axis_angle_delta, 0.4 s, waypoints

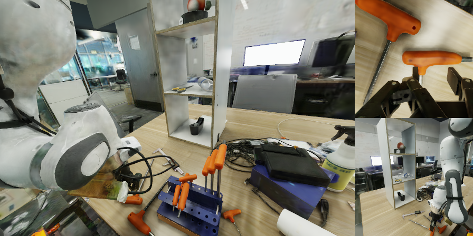R 334 69 60, 9 6 -99, -44 90 1, 41. Camera 203 -278 479, 73 53 -42, 55 -83 -8

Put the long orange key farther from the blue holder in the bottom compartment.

position: 2.2 -0.1 0.4; rotation: 0.21 -0.96 -0.16 2.7; gripper: 4.2
